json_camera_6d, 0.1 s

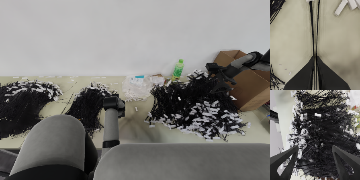R 396 -20 576, -37 61 70, 13 -72 68, 79. L -114 159 705, -4 41 91, 100 -6 8, 8. Base. Camera 635, 0 -69 -72
{"right": {"position": [0.396, -0.020, 0.576], "rotation": [-0.919, -0.343, -0.192, 0.125, -0.718, 0.685], "gripper": 0.079}, "left": {"position": [-0.114, 0.159, 0.705], "rotation": [-0.088, -0.910, 0.405, 0.995, -0.062, 0.076], "gripper": 0.008}, "base": [0.000, 0.000, 0.000]}

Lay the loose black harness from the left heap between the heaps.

{"right": {"position": [0.396, -0.020, 0.576], "rotation": [-0.919, -0.344, -0.191, 0.126, -0.717, 0.685], "gripper": 0.080}, "left": {"position": [-0.112, 0.159, 0.705], "rotation": [-0.087, -0.910, 0.405, 0.995, -0.063, 0.072], "gripper": 0.001}, "base": [0.000, 0.000, 0.000]}
